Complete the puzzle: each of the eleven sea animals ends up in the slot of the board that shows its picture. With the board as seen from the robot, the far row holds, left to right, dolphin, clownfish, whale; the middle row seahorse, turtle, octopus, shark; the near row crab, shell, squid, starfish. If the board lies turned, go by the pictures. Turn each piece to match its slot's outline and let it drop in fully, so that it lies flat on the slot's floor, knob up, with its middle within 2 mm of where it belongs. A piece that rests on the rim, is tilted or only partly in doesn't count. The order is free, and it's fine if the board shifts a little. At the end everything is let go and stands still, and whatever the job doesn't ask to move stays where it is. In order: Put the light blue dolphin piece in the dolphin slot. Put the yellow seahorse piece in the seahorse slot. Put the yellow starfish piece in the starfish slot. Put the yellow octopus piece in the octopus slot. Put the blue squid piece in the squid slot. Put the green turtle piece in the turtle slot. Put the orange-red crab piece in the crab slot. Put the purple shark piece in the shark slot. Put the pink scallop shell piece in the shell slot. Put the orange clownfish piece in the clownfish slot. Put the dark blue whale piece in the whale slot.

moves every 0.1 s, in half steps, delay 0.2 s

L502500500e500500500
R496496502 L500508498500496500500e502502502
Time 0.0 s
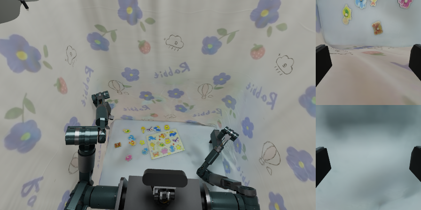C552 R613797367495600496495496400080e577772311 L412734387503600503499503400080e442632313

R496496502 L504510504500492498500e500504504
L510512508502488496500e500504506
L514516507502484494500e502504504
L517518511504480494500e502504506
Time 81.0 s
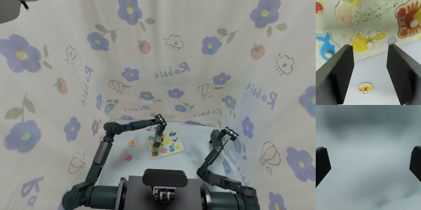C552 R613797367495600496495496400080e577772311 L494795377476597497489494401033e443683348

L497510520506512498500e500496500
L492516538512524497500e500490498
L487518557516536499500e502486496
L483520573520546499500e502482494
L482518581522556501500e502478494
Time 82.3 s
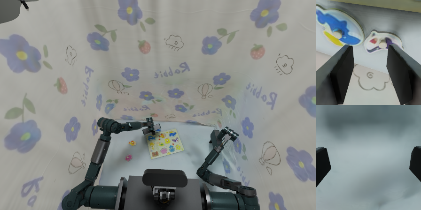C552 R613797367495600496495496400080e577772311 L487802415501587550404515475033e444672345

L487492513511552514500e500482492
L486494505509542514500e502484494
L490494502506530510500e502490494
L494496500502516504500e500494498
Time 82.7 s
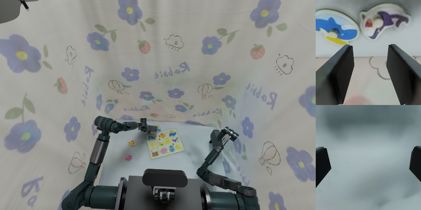C552 R613797367495600496495496400080e577772311 L485800419515582555402504520033e444668343

L496498500e500498498
hold
hold
hold
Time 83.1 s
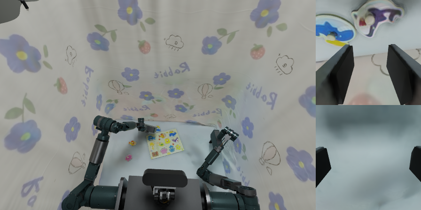C552 R613797367495600496495496400080e577772311 L483799419518582554405501530033e444667343

hold
L500512502
L500526500
L500538498e538528494
L500544498
L498534498
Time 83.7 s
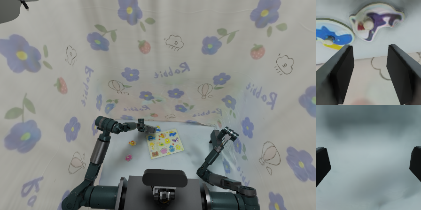C552 R613797367495600496495496400080e577772311 L483804419518582554405501530033e447670342

L500526498
L500516500
L500510498
L500504500500500500466e512504495
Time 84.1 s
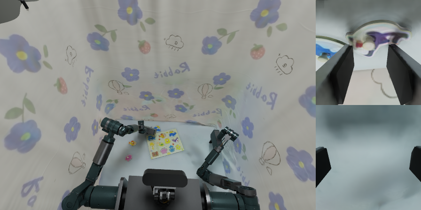C552 R613797367495600496495496400080e577772311 L483809419518582554405501530033e452674342

L500502500500500500466
L502500500500500500488
L500500500500500500490
L500500500500500500490
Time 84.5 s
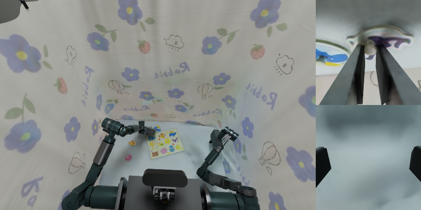C552 R613797367495600496495496400080e577772311 L483810419518582555405501530011e452675342

L500500500500500500490
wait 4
L500484500
L500468500
L510458496
L518454491
L553470472498502500490
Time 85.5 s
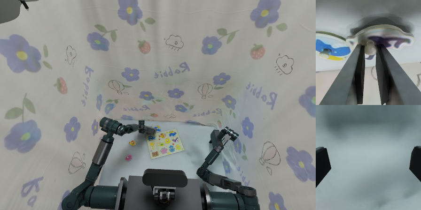C552 R613797367495600496495496400080e577772311 L484806419518582555405501530011e450672342

L582486456496504500490
L600494444494506498490e506506498
L609498437494506498490e508516502
L609500437494504500490
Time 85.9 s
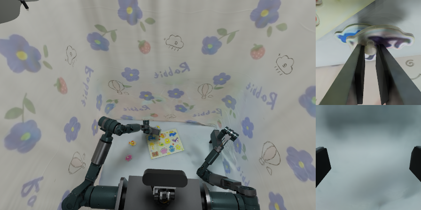C552 R613797367495600496495496400080e577772311 L496800412518583552405501531011e450668340

L613502435492504500490
L611504437492504498490
L611506437494506498490
L601514439494504498490
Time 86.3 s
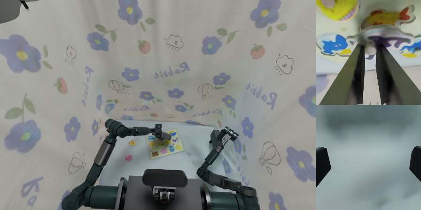C552 R613797367495600496495496400080e577772311 L519800399519586548406502534011e453675340

L593524440492502498490e487626533
L564518457494502498490e489598523
L533514473494502498490
L514510493
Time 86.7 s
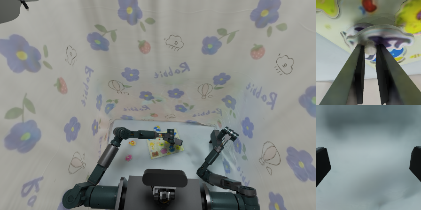C552 R613797367495600496495496400080e577772311 L539803387520587544407503537011e453692345

L506508504
L502506506e490528506
L500506508e488530507
L502508504
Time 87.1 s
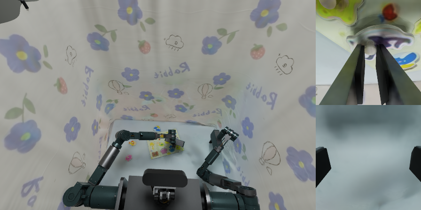C552 R613797367495600496495496400080e577772311 L542805386521588543407504537011e452699346

L502508506
L502504504
Le496510502
Le494510502
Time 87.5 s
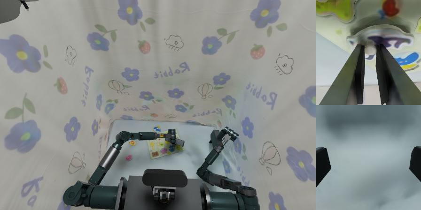C552 R613797367495600496495496400080e577772311 L542806388521588543407504537011e451704347

hold
hold
hold
hold
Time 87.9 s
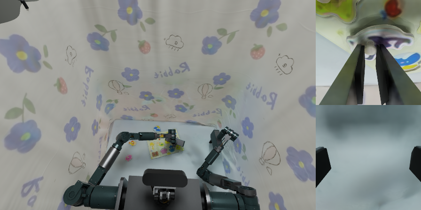C552 R613797367495600496495496400080e577772311 L542806388521588542407504537011e451705347

L500506506500498500490
L503510512
L504508510
L502508508
L500506506e492522502
L500504504e490524502
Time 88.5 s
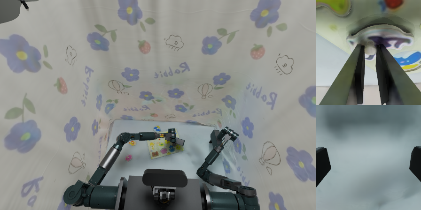C552 R613797367495600496495496400080e577772311 L543807390521588543407504536011e451707346

L504504500
L502502504
L500500504
L500500504
